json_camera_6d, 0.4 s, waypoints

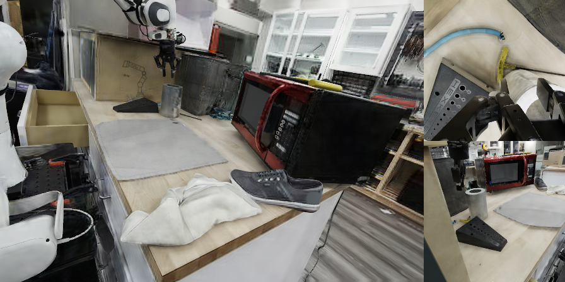R -225 -342 1059, -8 84 54, 99 15 -8, 38. Camera 310, 18 -91 -37
{"arm": {"position": [-0.225, -0.342, 1.059], "rotation": [0.151, -0.526, 0.837, 0.985, 0.150, -0.083], "gripper": 0.038}}

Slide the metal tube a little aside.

{"arm": {"position": [-0.227, -0.329, 1.019], "rotation": [0.035, -0.419, 0.907, 0.988, 0.152, 0.032], "gripper": 0.038}}
